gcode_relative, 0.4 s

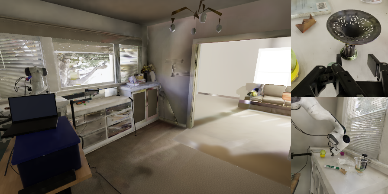R 501 213 58, -6 85 -53, 100 7 1, 49. Camera -2048 -81 601, 79 -56 -25, -58 -82 0

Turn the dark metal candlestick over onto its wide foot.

G91 G1 X-1.1 Y18.8 Z-11.5 A0.0 B0.0 C0.0 S48.9
